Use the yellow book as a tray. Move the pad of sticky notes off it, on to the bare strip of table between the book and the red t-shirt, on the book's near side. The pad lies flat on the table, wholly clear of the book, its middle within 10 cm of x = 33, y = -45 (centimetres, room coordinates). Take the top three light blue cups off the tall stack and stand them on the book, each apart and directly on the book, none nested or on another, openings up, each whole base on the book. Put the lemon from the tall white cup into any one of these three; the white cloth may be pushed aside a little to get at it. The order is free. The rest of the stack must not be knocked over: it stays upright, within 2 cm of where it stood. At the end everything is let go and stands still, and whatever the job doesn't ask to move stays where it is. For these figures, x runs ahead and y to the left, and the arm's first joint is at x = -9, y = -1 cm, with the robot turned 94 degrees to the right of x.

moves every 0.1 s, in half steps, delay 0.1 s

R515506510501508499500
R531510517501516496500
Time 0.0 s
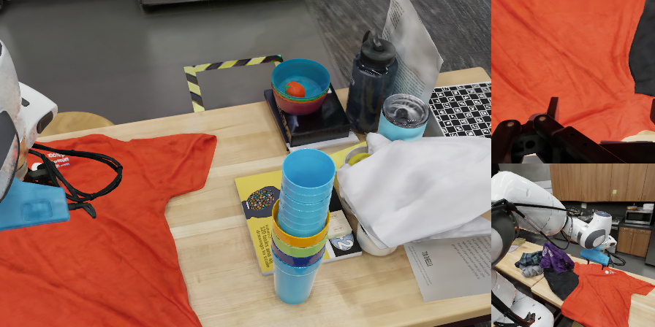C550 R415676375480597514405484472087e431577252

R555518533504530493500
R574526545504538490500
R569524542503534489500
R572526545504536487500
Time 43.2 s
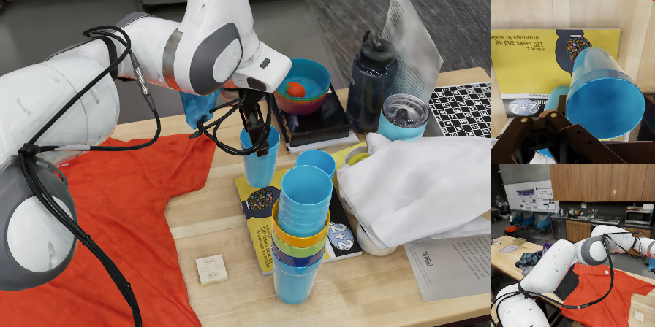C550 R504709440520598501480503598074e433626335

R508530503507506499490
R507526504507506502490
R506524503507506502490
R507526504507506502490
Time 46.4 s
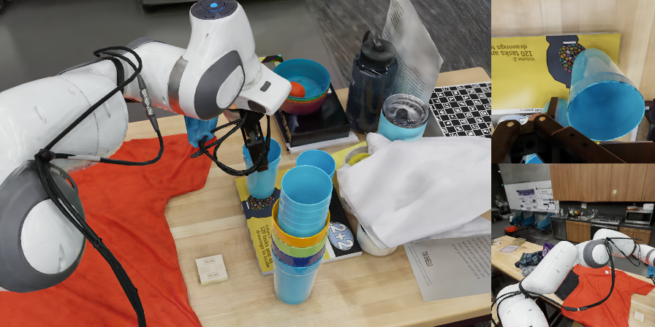C550 R505717441520598505482499598088e434626335

R509378472
R513358454
R518348435
R519346420
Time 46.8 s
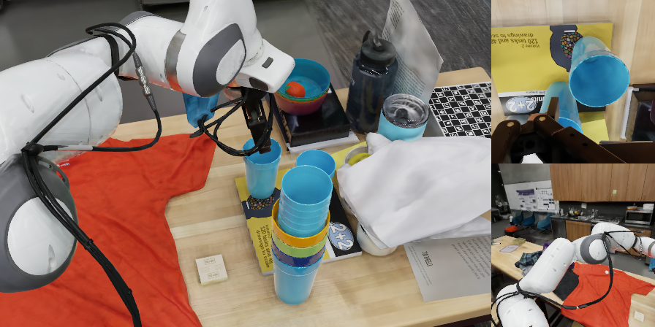C550 R506700439521598506483498599088e434619331

R517350411494498500500
R515354407493496501500
R518364396494496503500
R521374387496496501500
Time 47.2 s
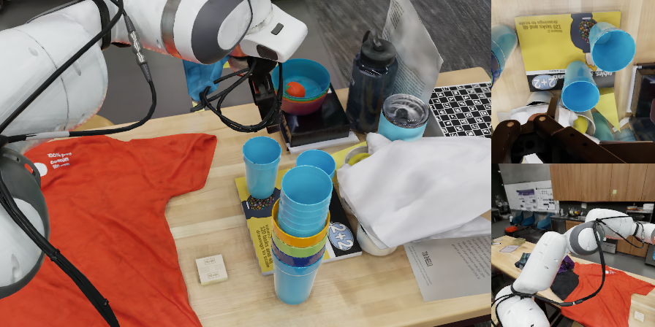C550 R509681430521598505484498599088e432607324

R523404383
R520430383496496501500
R519450384494496503500
R514468414
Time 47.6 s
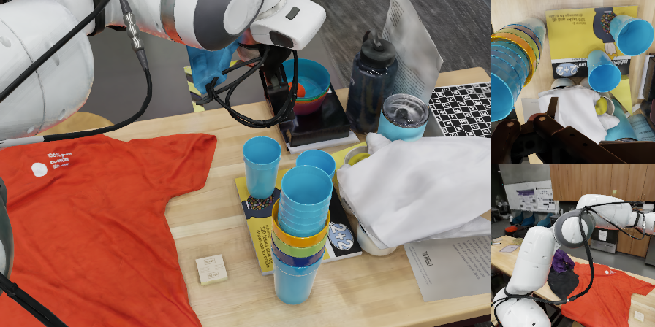C550 R513666414521598504484499599088e431595313

R517478417
R522486411
R530488401
R527488421
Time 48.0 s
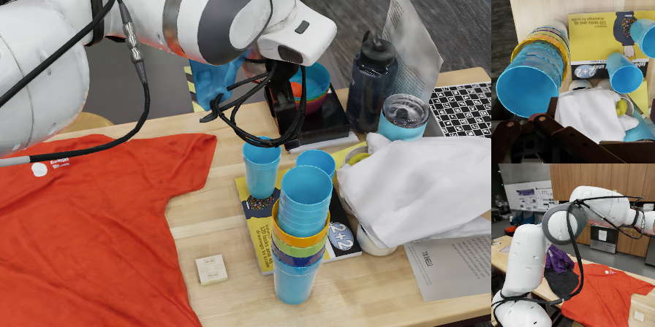C550 R514665403520598502484502599088e431589304

R527486418
R527486415
R525486425
R523496435
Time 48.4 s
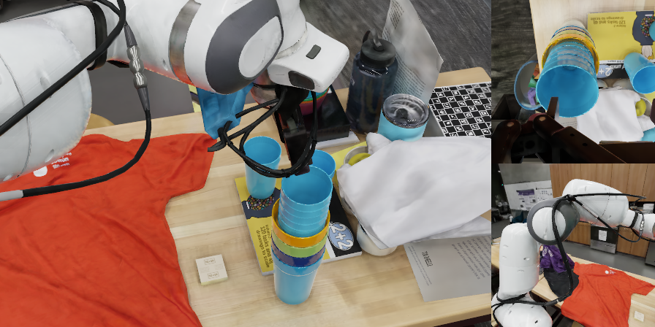C550 R517665392520598501483502599088e432584296

R523504447
R522514462
R522520476
R521516485
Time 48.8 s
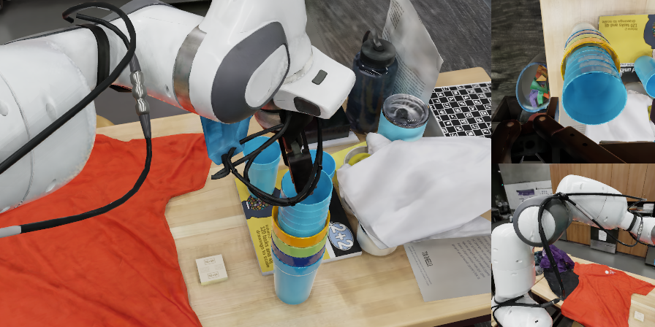C550 R516669386519598502483501599088e432582291

R523512492
R524506493
R528504495
R528498495
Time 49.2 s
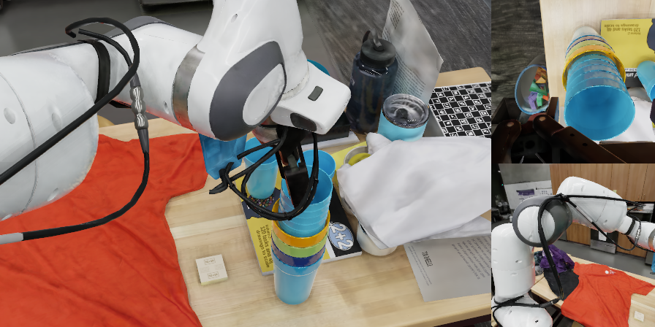C550 R515673386519598503482501598088e432582291

R531498495
R531500498
R531498498
R531500498
